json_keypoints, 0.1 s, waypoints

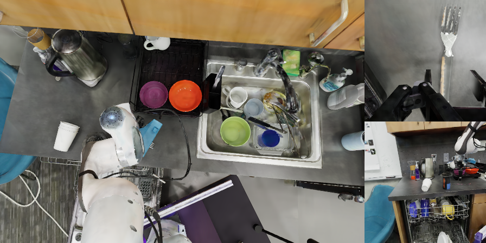R 438 -71 188, 0 0 -100, -59 81 0, 52. Camera 230 -193 1123, 19 -8 -98, -42 -91 0
{"arm": {"points": [438.1, -70.8, 307.6, 459.0, -100.4, 187.7, 416.6, -42.0, 187.6]}}

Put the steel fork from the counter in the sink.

{"arm": {"points": [442.3, -66.1, 297.6, 463.4, -95.9, 177.7, 420.8, -37.2, 177.6]}}
